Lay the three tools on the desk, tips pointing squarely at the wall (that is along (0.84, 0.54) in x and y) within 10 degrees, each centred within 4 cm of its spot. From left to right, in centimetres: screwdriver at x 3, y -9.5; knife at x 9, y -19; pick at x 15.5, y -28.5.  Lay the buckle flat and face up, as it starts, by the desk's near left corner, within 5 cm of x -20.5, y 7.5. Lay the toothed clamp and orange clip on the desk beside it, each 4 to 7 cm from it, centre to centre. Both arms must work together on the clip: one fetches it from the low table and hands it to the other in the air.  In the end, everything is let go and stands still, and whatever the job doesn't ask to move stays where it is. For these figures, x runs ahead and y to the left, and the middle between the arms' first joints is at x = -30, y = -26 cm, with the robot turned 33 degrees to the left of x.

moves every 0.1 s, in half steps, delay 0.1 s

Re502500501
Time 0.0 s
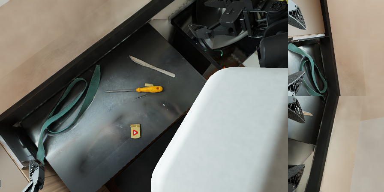C577 R544669357434558548557497582093e611661258 L415672240462559571588500547093e502661160

R499500502502496497500e510496506
R498500503504492493500e521492512
R493502503507490492500e532488517
R492504502508486491500e543482521
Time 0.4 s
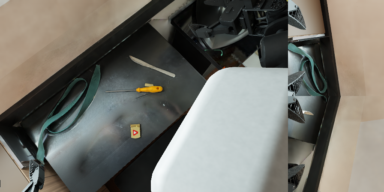C577 R544669358434558547554493584093e614660260 L415672240462559571588500547093e502661160

R493508500507482488500e552476529
R490508501508480486500e557470537
R487508499511478486500e561464541
R483510494511476486500e564454548
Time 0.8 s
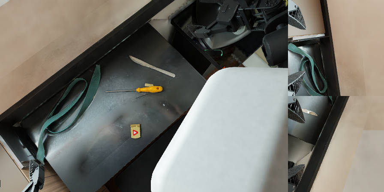C577 R541669358432560543542484589093e625655266 L415672240462559571588500547093e502661160

R479514488508474484500e567446556
R477516484508472484500e562438563
R474516477507470485500e560430567
R476522469504470486500e554420570
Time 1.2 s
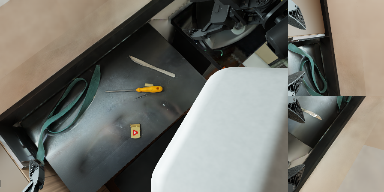C577 R536670355431564534522474594093e637643278 L415672240462559571588500547093e502661160

R475524464501470487500e545412576
R476528458497470486500e533406581
R477530453497472486500e521402585
R476530451494474487500e507398586
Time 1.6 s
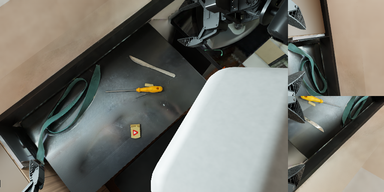C577 R529674348431569519500473596093e645626293 L415672240462559571588500547093e502661160

R477532444489476487500e492398586
R479532445488480488500e477398584
R480534444488484488500e462400582
R482536445487488487500e447406580
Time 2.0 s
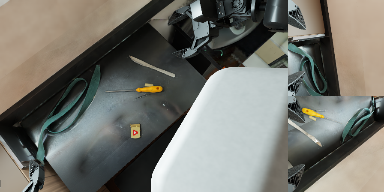C577 R524678338433574505484479597093e645607308 L415672240462559571588500547093e502661160

R483536448485490486500e433412576
R482536452486494485500e420420571
R481538454489498484500e409426567
R482542456490500485500e401436557
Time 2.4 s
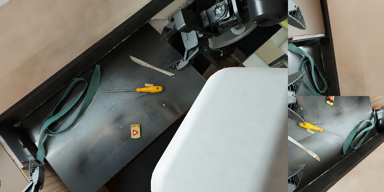C577 R518685326440580492477492597093e629588325 L415672240462559571588500547093e502661160

R483546459490502485500e395448547
R485548463491506483500e392460540
R486548466494506483500e390468532
R486548468497506482500e391476523
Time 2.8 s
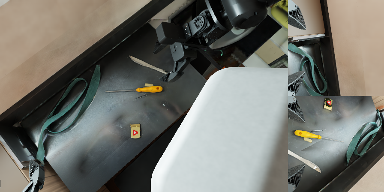C577 R514693318448585489480501598093e608577334 L415672240462559571588500547093e502661160

R487548471500508484500e393484515
R486544473501508487500e400492508
R491544476501508487500e406496502
R493544480504506486500e413502497
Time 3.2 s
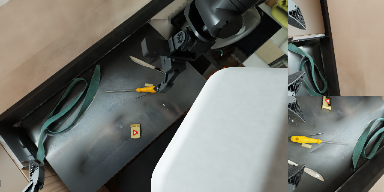C577 R510702313456590492487503599093e587574337 L415672240462559571588500547093e502661160

R495540481503506488500e421504495
R492532481503506490500e432506492
R496528488505504491500e444506492
R497524489504502493500e456506492
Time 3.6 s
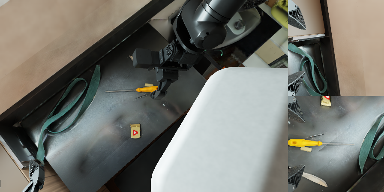C577 R509709309463593496492501600093e573575336 L415672240462559571588500547093e502661160

R497516493502502497500e469504493
R499510495e483502497
R503506499e494502499
hold
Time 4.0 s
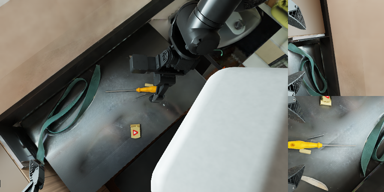C577 R508711308465594498493500600093e567575335 L415672240462559571588500547093e502661160

hold
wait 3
R495508501501502494460
R490516501502502489460
R479518499500500488460
